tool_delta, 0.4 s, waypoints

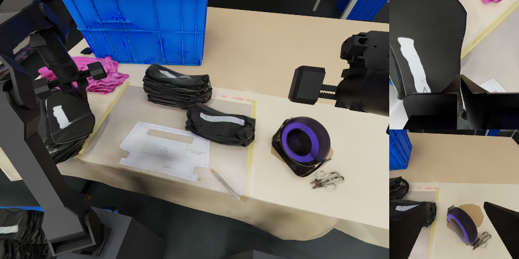R 274 267 287, 18 64 74, 97 -1 -23, 86. L -354 421 425, 1 100 -5, 85 2 52, 0. Camera 543, -1 81 58, 100 1 0

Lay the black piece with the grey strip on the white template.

R500500500500500500501 L499501506500500500542
